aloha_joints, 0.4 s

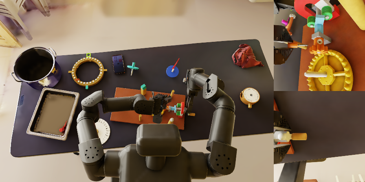R joints -89 -21 144 -55 124 -21 -83, 361 -257 52, -68 9 -73, -72 10 68, 33. L joints -66 23 -91 -104 -67 -10 -60, 432 -120 106, 52 -43 -74, 36 89 -26, 12. Camera -47 52 1351, 39 2 -92, 1 -100 -2
[-1.154, 0.400, -1.591, -1.823, -1.171, -0.182, -1.039, 0.11, -1.558, -0.369, 2.514, -0.957, 2.167, -0.373, -1.446, 0.31]

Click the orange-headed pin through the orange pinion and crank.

[-1.162, 0.400, -1.585, -1.821, -1.171, -0.183, -1.042, 0.00, -1.569, -0.362, 2.537, -0.963, 2.155, -0.365, -1.434, 0.00]
